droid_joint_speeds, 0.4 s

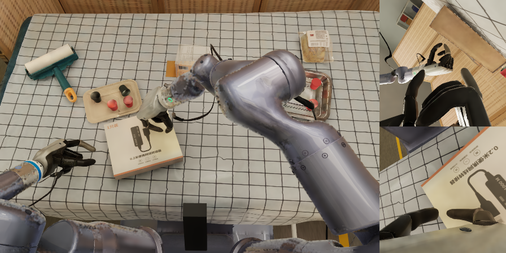R joints 120 -99 -28 -56 -116 28 82, 329 105 82, -42 -29 -86, 23 89 -40, 11, tips 0 99 108, -15 113 138, -25 79 102, -36 79 79, -53 78 71. L joints -16 -58 0 -104 76 37 -53, 241 293 89, 44 -90 0, 71 35 -61, 61, tips 39 84 124, 60 132 136, 54 77 86, 61 79 67, 72 81 52. Camera -3 -1 860, 41 4 -91, 7 -100 -2

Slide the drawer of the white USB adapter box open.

[-0.03, -0.06, 0.00, 0.06, 0.01, -0.01, -0.01, 0.91, 0.000, 0.000, 0.000, 0.000, 0.000, 0.000, 0.000, 0.000, 0.000, 0.000, 0.000, 0.000, 0.000, 0.000, 0.000, 0.00, 0.00, 0.00, -0.01, -0.01, 0.00, 0.01, 0.41, 0.000, 0.000, 0.000, 0.000, 0.000, 0.000, 0.000, 0.000, 0.000, 0.000, 0.000, 0.000, 0.000, 0.000, 0.000]
